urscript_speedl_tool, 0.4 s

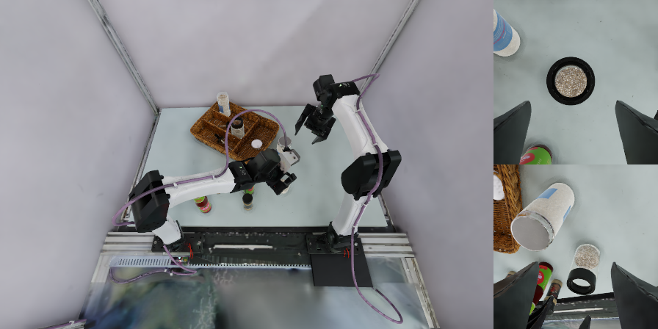R 225 635 497, -7 96 27, 86 20 -46, 70. L 117 691 345, 70 60 40, 49 1 -87, 83. Camera 848, -2 87 50, 100 2 0

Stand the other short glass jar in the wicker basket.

speedl(in_tool([-0.007, 0.019, -0.011, -0.03, -0.02, 0.16]), a=5) # right
rq_move(46) # right
speedl(in_tool([-0.014, -0.001, 0.032, 0.01, -0.01, 0.00]), a=5) # left
rq_move(5) # left
